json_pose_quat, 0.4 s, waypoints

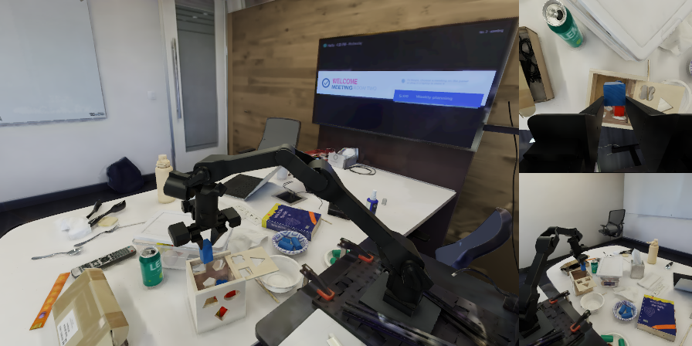R 439 256 217, 19 -6 -98, -17 -99 3, 26. Camera -87 566 659, 67 -65 -35, -68 -73 4
{"arm": {"position": [0.439, 0.256, 0.217], "rotation": [0.024, 0.991, -0.081, 0.099], "gripper": 0.026}}

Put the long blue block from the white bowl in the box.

{"arm": {"position": [0.438, 0.257, 0.163], "rotation": [0.024, 0.991, -0.087, 0.099], "gripper": 0.020}}
